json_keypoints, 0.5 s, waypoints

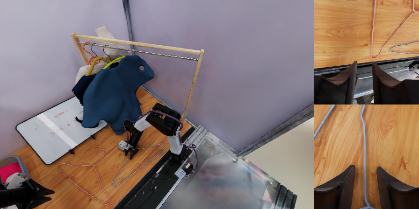R 231 -93 21, -23 83 -51, 96 28 2, 36. L 301 273 137, 1 -34 -94, 29 -90 33, 23. Camera -69 -51 834, 45 -44 -77, -70 -71 0
{"right": {"points": [259.3, -192.1, 81.7, 204.7, -100.6, 20.0, 257.9, -84.9, 21.1]}, "left": {"points": [299.9, 313.1, 249.6, 307.7, 253.1, 143.8, 295.1, 292.1, 129.6]}}

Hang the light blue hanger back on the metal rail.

{"right": {"points": [259.5, -192.4, 81.6, 222.1, -96.4, 19.4, 241.2, -90.7, 19.8]}, "left": {"points": [299.9, 313.2, 249.8, 307.8, 253.0, 144.0, 295.1, 292.3, 129.7]}}
